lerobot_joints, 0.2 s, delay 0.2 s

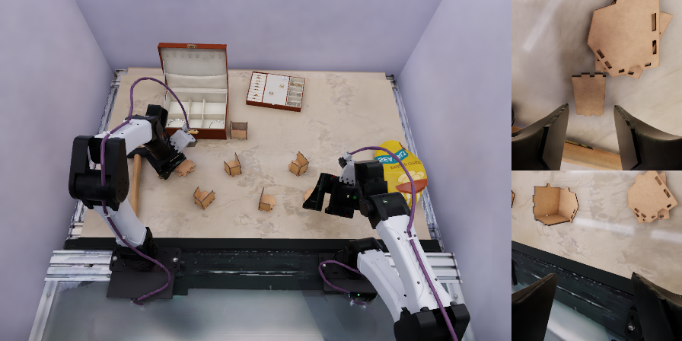R joints 11 39 33 -50 -24 23, 145 -189 118, 41 51 -76, 6 -84 -53, 79. L joints -3 100 59 -43 5 46, 293 299 19, 9 -10 -99, -76 -65 -1, 48. Camera -193 -7 960, 47 0 -88, 3 -100 2
{"right_j1.pos": 11.4, "right_j2.pos": 39.1, "right_j3.pos": 33.1, "right_j4.pos": -50.0, "right_j5.pos": -24.4, "right_j6.pos": 22.6, "right_grip.pos": 91, "left_j1.pos": -3.3, "left_j2.pos": 99.9, "left_j3.pos": 59.2, "left_j4.pos": -43.2, "left_j5.pos": 5.3, "left_j6.pos": 46.2, "left_grip.pos": 56}

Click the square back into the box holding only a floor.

{"right_j1.pos": 11.4, "right_j2.pos": 39.1, "right_j3.pos": 33.1, "right_j4.pos": -50.0, "right_j5.pos": -24.4, "right_j6.pos": 22.6, "right_grip.pos": 91, "left_j1.pos": -3.3, "left_j2.pos": 100.6, "left_j3.pos": 58.8, "left_j4.pos": -42.4, "left_j5.pos": 5.3, "left_j6.pos": 46.2, "left_grip.pos": 56}
